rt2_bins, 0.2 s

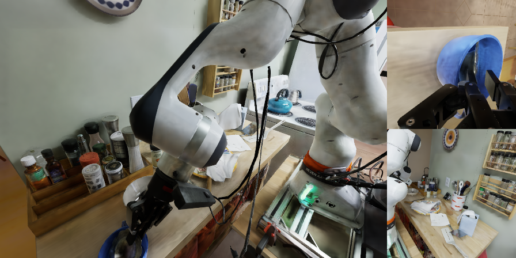R 253 587 71, -1 66 -75, -1 75 66, 20. Camera 21 644 473, 62 -63 -46, -70 -72 4

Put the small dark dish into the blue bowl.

0 127 123 135 128 128 128 198
